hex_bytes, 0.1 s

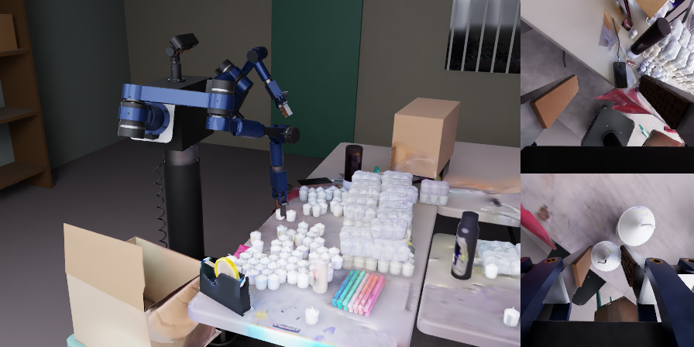R 83 814 1798, 8 100 3, 33 0 -94, 36. L 137 549 2318, 52 83 -19, 16 -31 -94, 75. Camera 847, 0 34 94, 100 0 0

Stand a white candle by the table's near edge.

8127F780280880F807562800800800800800800012
